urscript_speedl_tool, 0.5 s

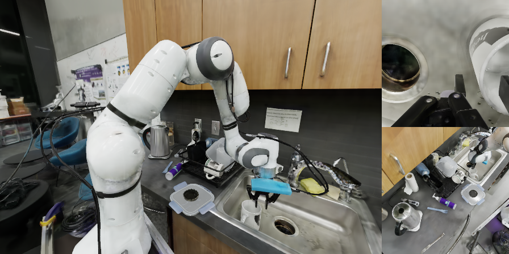R 318 524 599, 3 100 1, -96 2 28, 39. Camera 638, 0 24 97, 100 1 0

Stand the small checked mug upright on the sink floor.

speedl(in_tool([-0.047, 0.107, -0.191, 0.31, 0.13, 0.15]), a=5)
rq_move(127)
